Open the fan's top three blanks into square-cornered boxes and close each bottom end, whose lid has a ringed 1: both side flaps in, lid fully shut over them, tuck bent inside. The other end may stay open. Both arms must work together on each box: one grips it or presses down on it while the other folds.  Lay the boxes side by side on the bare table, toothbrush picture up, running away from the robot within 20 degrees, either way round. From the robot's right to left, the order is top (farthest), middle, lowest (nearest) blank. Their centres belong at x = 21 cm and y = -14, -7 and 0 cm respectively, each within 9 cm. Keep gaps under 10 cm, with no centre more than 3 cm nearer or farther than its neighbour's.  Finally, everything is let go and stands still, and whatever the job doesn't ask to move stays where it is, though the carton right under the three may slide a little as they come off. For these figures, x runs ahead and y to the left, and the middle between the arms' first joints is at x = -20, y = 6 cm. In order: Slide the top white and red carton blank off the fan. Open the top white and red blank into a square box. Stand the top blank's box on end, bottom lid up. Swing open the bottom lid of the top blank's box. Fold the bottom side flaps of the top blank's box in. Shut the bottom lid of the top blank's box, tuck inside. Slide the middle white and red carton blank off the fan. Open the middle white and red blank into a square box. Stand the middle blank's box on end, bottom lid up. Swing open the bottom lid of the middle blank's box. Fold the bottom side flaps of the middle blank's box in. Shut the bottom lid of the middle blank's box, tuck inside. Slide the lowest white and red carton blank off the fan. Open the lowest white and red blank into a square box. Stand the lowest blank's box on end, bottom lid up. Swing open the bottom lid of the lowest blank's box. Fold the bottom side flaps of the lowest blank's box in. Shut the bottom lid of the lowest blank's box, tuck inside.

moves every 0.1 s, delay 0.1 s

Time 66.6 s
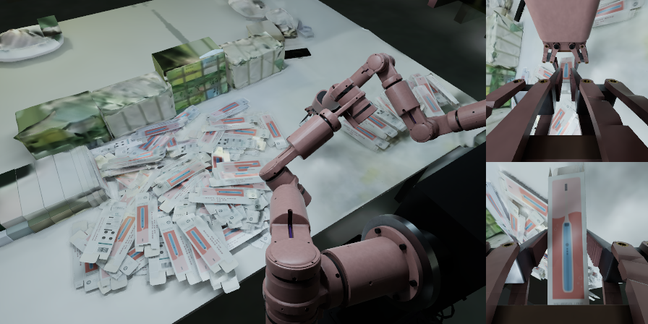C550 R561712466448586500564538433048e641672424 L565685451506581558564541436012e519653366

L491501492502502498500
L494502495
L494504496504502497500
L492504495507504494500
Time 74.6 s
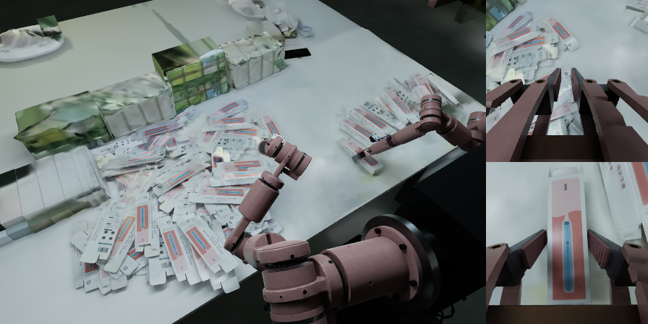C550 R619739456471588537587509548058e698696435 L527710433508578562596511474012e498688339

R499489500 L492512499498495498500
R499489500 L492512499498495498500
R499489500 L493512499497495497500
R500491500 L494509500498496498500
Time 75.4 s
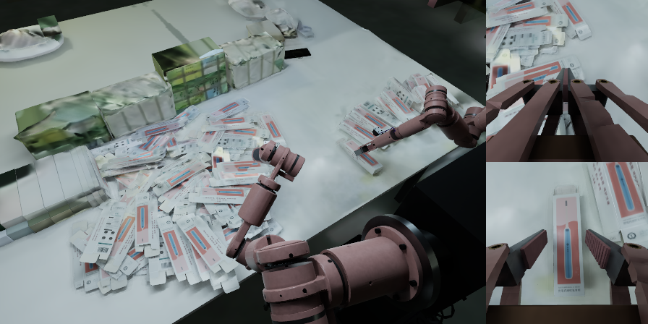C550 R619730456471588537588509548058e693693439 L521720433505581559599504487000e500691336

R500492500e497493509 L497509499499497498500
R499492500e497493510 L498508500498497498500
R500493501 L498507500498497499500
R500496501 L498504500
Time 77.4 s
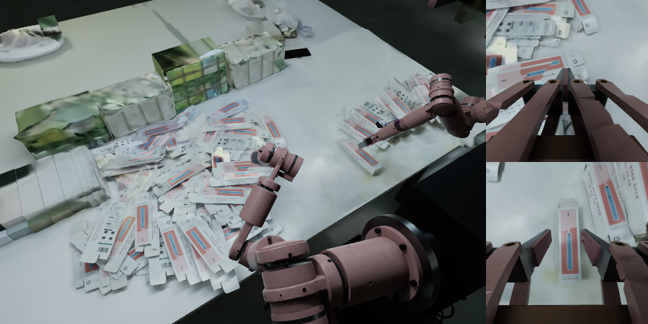C550 R618722456470588537587509548046e688688446 L520723433504582557600501492000e501691335

R500497501
R500498500
R500498500
hold
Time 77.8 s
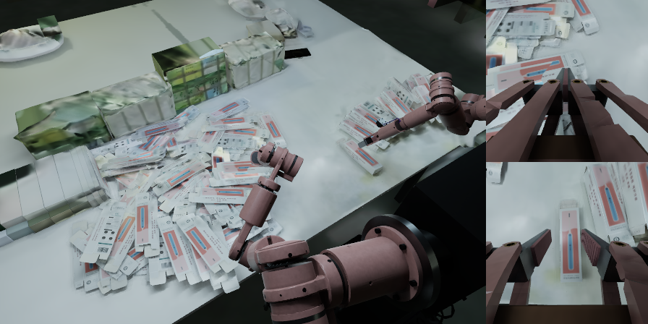C550 R618721456471588537587509548046e688687447 L520723433504582557600501492000e501691335

hold
hold
hold
hold
hold
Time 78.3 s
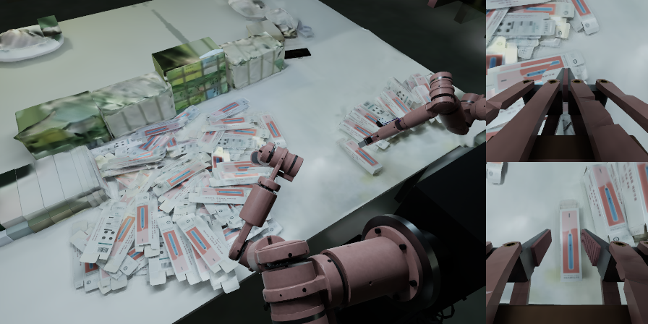C550 R618720456470588537587509548046e687687447 L520723433504582557600501492000e501691335

R498500500500499500500e501500500
R494500500500497500500e499500500
R488501500499495500500e496500500
R481502499499492499500e493499499
R476502499499490499500e490499498
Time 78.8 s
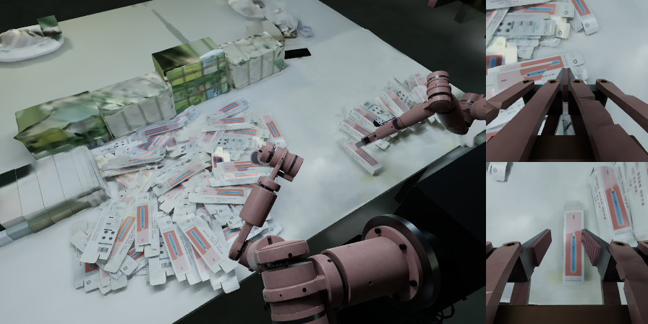C550 R613721456468588534583509555046e686686447 L520723433504582557600501492000e501691335

R471501499498489500500e489499498
R467502498498487500500e487498498
R463502498498485501500e486498497
R460502497498484502500e484497496
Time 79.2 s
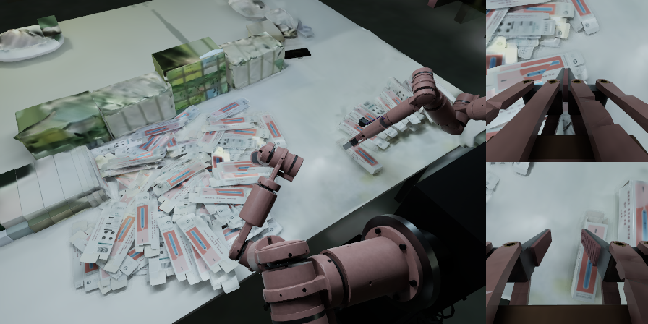C550 R597722455461589523567511573046e679685446 L520723433504582557600501492000e501691335

R457501497499483502500e482496496
R456501497499483502500e481495496
R456501497500483504500e482495495
R456501497500483505500e483495494
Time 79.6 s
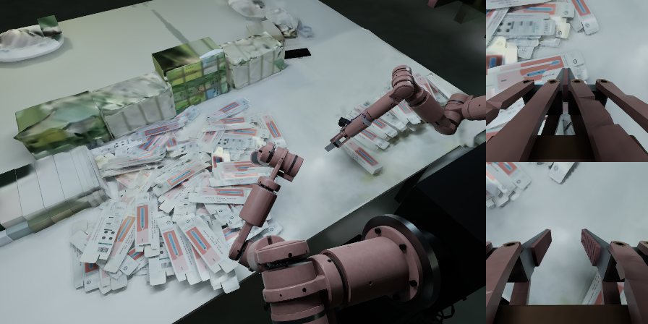C550 R579723454453587512547513587046e673684444 L520723433504582557600501492000e501691335

R457500496501484505500e481494494
R457500496502485506500e481493494
R459501496502485506500e482493494
R462502497503486506500e482493493
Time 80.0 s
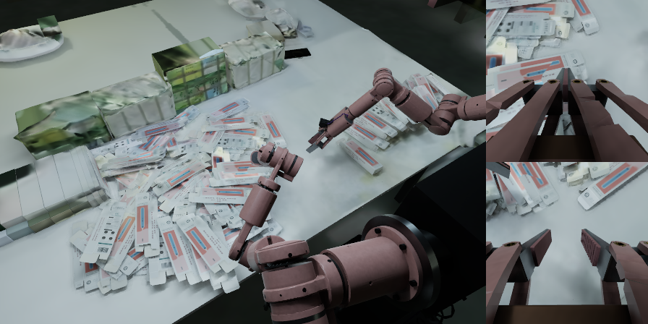C550 R560723453444583502523514596046e665681441 L520723433504582557600501492000e501691335

R464501497504487506500e483493493
R466502497504488506500e484492494
R470503497503490506500e486493494
R474503497504491505500e487494494
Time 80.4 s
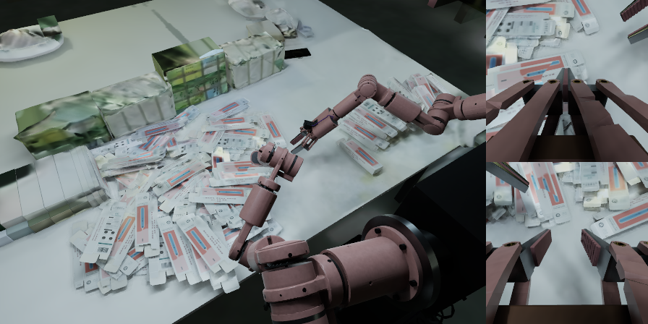C550 R545724452436577495503509600046e658678439 L520723433504582557600501492000e501691335

R477504497504492504500e488494494
R480503498504494504500e490494495
R484503498504495504500e492496496
R489503498503496502500e494497496
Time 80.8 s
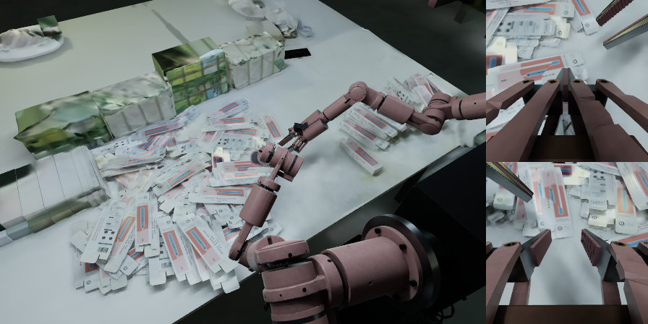C550 R537725452432573493492502600046e654676437 L520723433504582557600501492000e501691335

R493503498502497501500e495497497
R495501499e497498499
R498501499e499499500
hold
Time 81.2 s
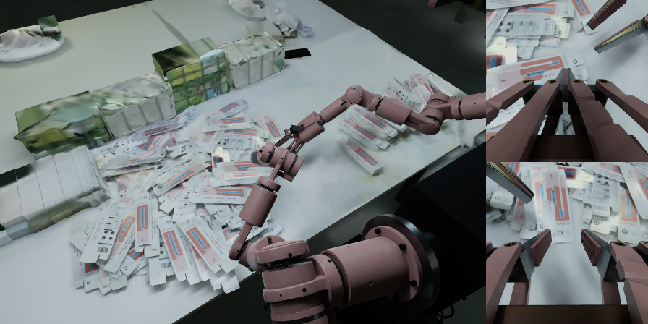C550 R534726451432573493489500599046e652675436 L520723433504582557600501492000e501691335

hold
hold
hold
R495503499500500501486 L500504499
R491506498500500501486 L500508499
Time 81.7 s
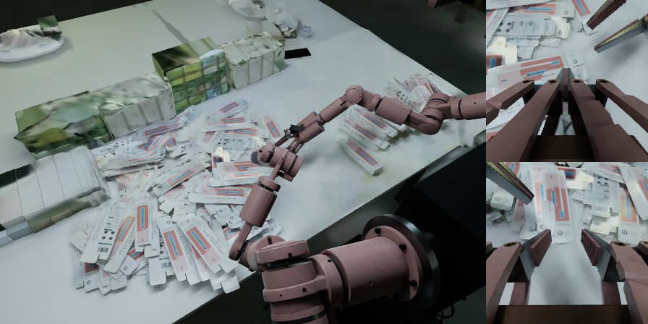C550 R533727451431572493489499599042e651674435 L520724433504582557600501492000e501692335

R490508496499501500490 L500510499
R490506497 L500508500
R490506497500500501489 L500507500
R490507496500500501489 L500508499
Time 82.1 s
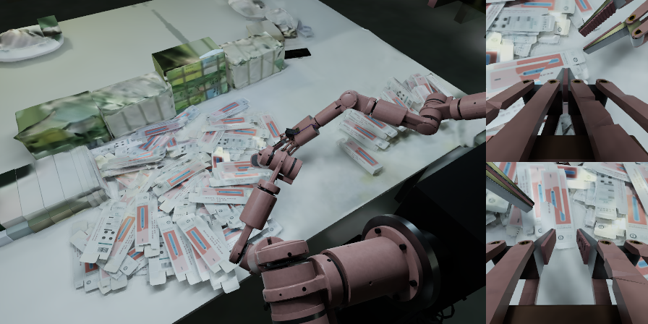C550 R529730450430572493490500599028e648672433 L520727433504582557600501492000e501693333

R490507496500501500492 L500509499
R489506497 L500509499
R491508497500501501500 L500509499
R492510497 L500509499
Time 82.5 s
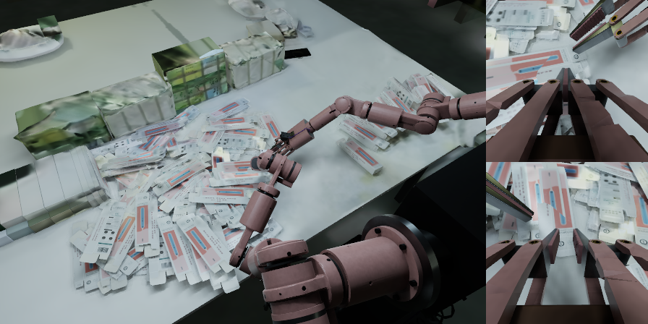C550 R524732449430571494491499600021e644669431 L520731433504582557600501492000e501694331

R493511497 L500509499
R499512498 L500510500
R502510500 L500511500
R504507501 L500510498
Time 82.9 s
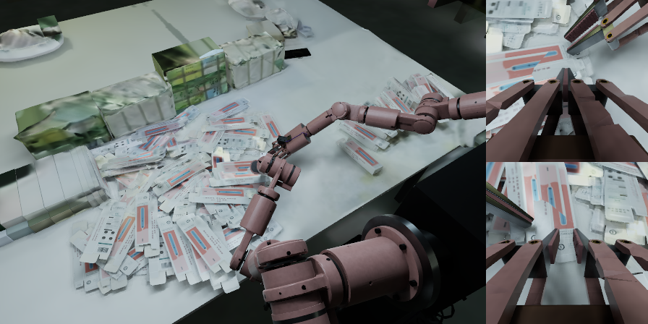C550 R523737448429570494492500600021e642668429 L520735433504582557600501492000e501695330

R505504501 L499508497
R507503502 L499504498
R509503503 L500502499
R512504504 L500502499
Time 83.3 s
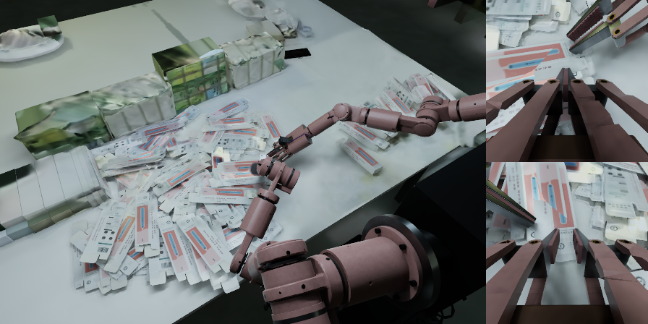C550 R525738449429570494492500600021e645671429 L520736433504581558600501492000e501696329

R514504504
R511504504
R511503504
R513502504
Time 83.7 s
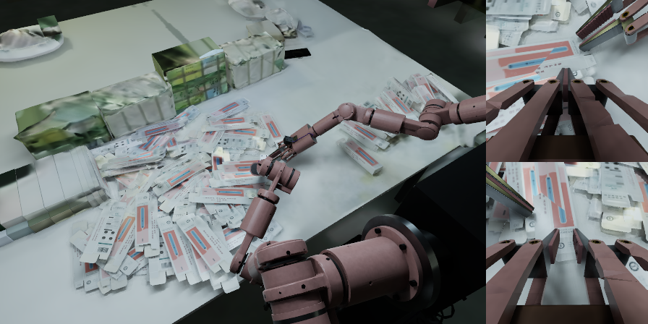C550 R530738450429570494492500600021e650676431 L520736433504581558600501492000e501696329

R514502505
R514503505
R514502504
R510502503
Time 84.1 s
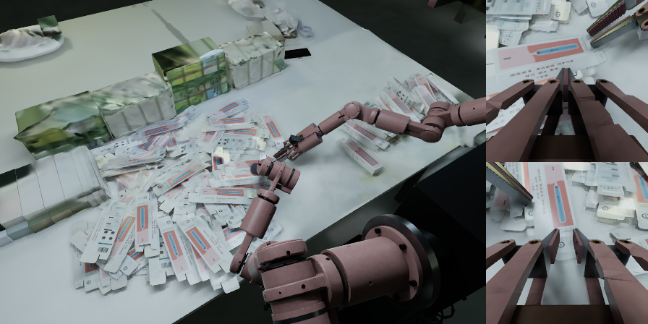C550 R536739452429570494492500600021e656681432 L520736433504581558600501492000e501696329

R510502504
R513502504500501500500
R514501504
R515502504
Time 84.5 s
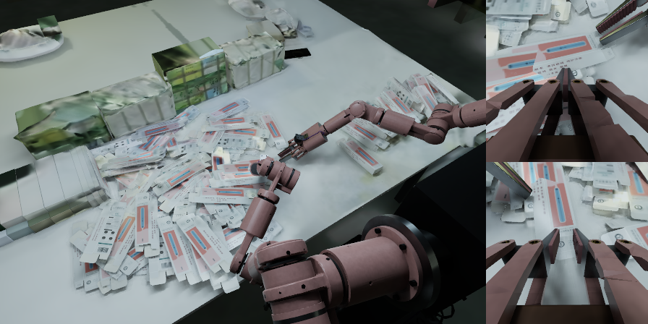C550 R541739453428570495493500600021e661684434 L520736433504581558600501492000e501696329

R515502505
R514502505
R514502504500501500500
R509502502
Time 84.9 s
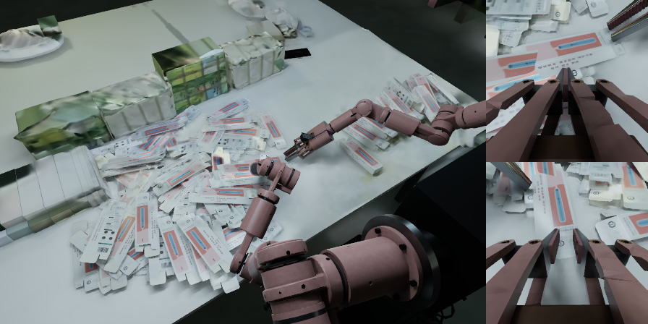C550 R546739455428569495493500600021e666687435 L520736433504581558600501492000e501696329

R508502503
R512501504
R514501504500501500500
R515502504
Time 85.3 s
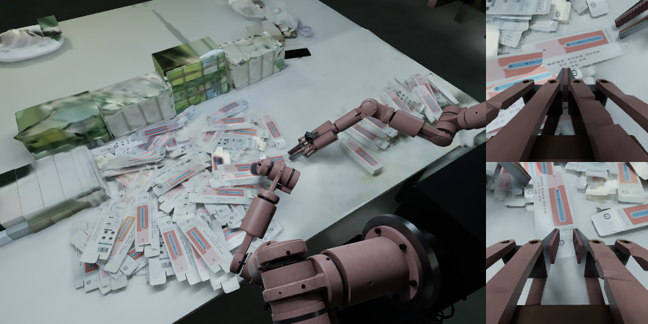C550 R551739456428569496494500600021e670689436 L520736433504581558600501492000e501696329

R514502504
R514502505
R514502505500501499500
R509502503
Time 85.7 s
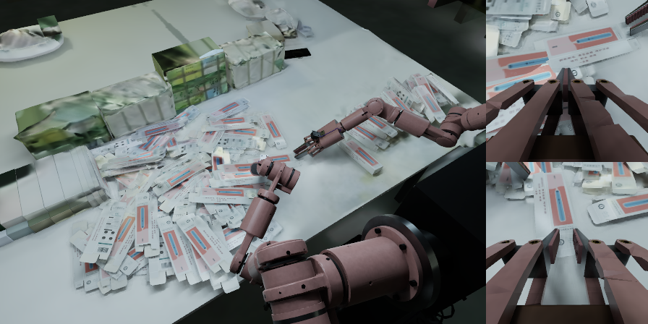C550 R557739458428569496495500600021e676691437 L520736433504581558600501492000e501696329

R509502502
R513502504
R515502505
R514501504500501500500
